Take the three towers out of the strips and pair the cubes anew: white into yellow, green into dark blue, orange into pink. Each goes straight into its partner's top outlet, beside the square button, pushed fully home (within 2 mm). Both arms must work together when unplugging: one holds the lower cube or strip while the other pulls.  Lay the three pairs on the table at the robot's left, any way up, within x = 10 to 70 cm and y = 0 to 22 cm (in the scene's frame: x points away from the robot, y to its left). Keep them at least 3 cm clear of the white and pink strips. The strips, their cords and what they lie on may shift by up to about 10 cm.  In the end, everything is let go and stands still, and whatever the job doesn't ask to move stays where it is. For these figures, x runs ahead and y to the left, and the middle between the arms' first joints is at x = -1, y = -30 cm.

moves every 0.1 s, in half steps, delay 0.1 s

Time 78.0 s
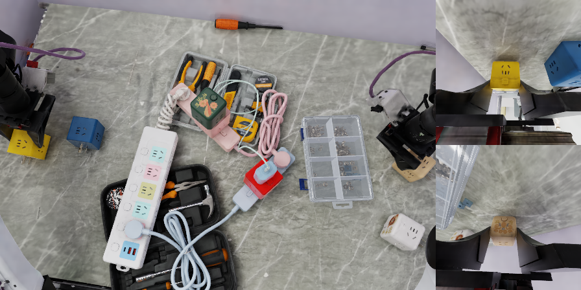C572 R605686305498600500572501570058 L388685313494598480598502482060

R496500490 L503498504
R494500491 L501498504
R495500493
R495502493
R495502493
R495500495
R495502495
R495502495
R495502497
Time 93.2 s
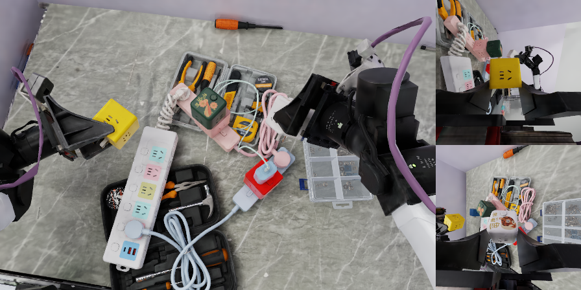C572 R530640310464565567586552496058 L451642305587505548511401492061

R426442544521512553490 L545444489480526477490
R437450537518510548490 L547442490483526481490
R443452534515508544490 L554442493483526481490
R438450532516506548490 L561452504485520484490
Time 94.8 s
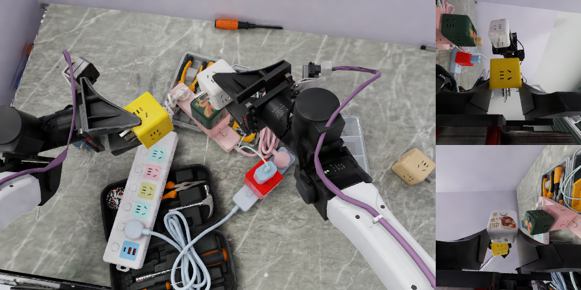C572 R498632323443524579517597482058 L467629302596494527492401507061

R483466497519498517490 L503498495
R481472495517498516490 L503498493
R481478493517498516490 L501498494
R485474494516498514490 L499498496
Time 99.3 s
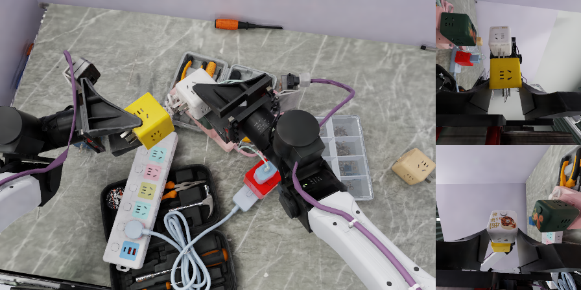C572 R489632317437512577507599490058 L468629302596494526492401506061

R490482491503496508490
R495482493503498508490
R495482495503498508490
R495482495503498508490
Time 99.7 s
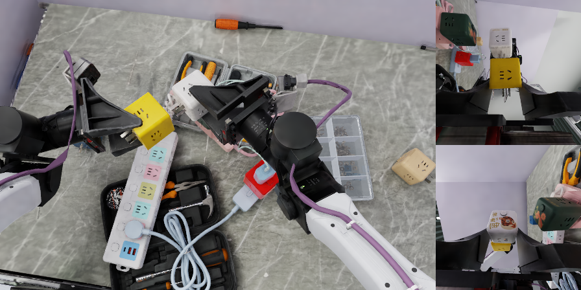C572 R488631317436512576507599491058 L468629302596494526492401506061

R495484495503498506490
R495486495
R497492496
R497498496
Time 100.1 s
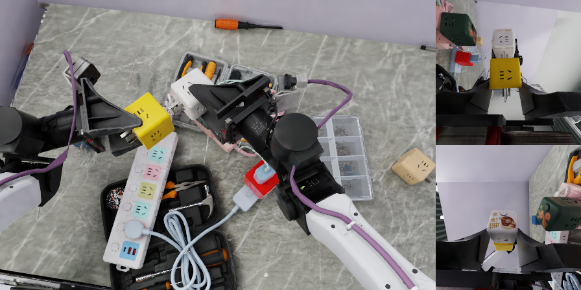C572 R488629316436509576505600492058 L468629302596494526492401506061

hold
R500506500
R500504500
R500504500
R500504500
hold
hold
R500504500
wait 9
R500504500501500496490
R500504500
hold
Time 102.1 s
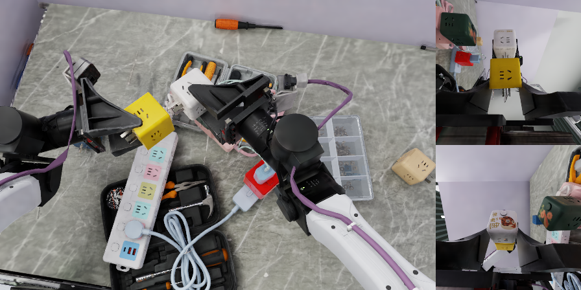C572 R488629316436509576504600492058 L468629302596494526492401506061

R496502499
R491500495504498497490
R487500492
R484500490502496500490
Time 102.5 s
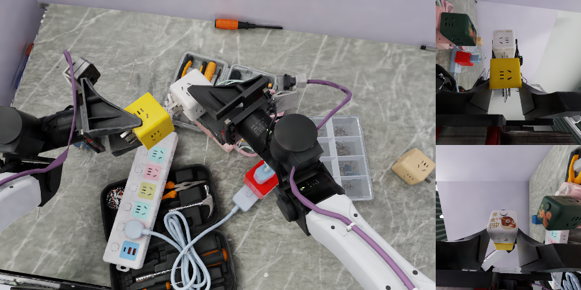C572 R487629316436509576505600492058 L468629302596494526492401506061

R484500490
R486500490502496500490
R486500490
R486500490
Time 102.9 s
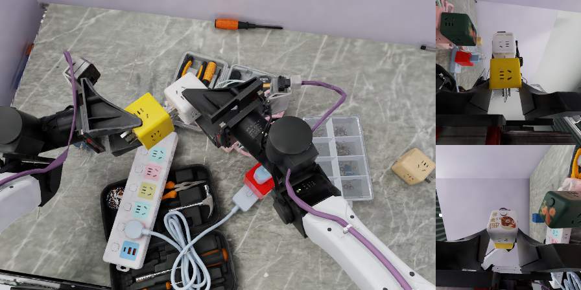C572 R485629314434509575505600492058 L468629302596494526492401506061

R484500488502496500490
R482500489
R489500492
R493500497
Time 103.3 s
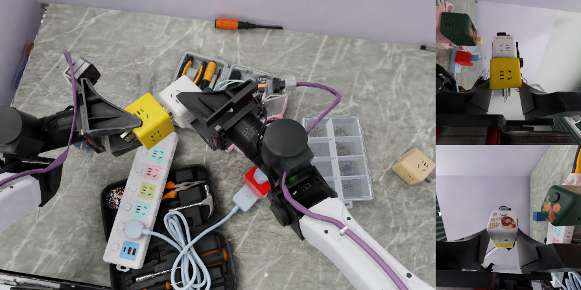C572 R483629312433509573505600493058 L468629301596494526492401507061

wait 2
R486500486502494500490 L501498506
R473498472500488500490 L502498512498496498490
R461498458500482502490 L503498516498494498490
R451498445500478502490 L502498522498490498490
R438498433498472502490 L502498526497488496490
R429496422499466504490 L503498530495488497490
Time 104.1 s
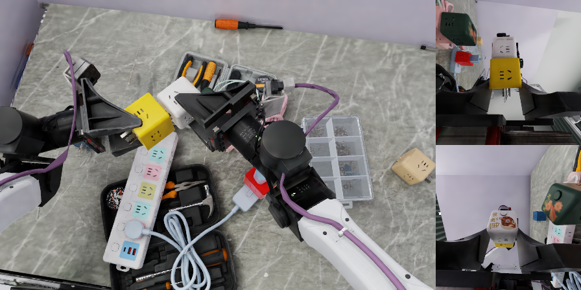C572 R482629312433509573505600493058 L468629301596494526492401507061

R429496424499466504490 L512498537495488497490
R431498424498466502490 L522498545495488497490
R433498426498466502490 L529498552495488497490
R436496429499466504490 L536494559497488496490
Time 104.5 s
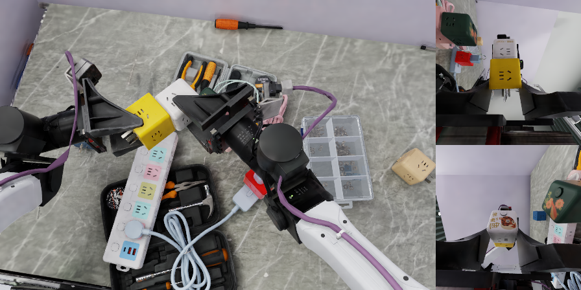C572 R482630312434509574506600492058 L468630302596494526492401507060

R448492442499470504490 L523490543500488498490
R455492449499470504490 L512490526500490498490
R458492454499472504490 L505490515502490498490
R458492454499472504490 L504490513502492498490
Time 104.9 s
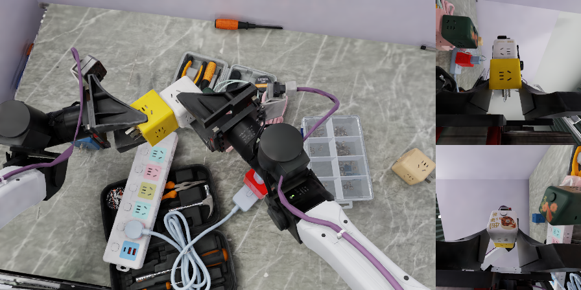C572 R483630313436510576506600492058 L470630304597494525492401508060

R463492459499474504490 L501490508502492498490
R468492467499476504490 L496490503502494500490
R473492470499478504490 L496490499
R476492476499480504490 L493490497
R481494481501484504490 L493490495502496500490
R486494488500488502490 L491490495
R491494493500490502490 L491492493504500499490
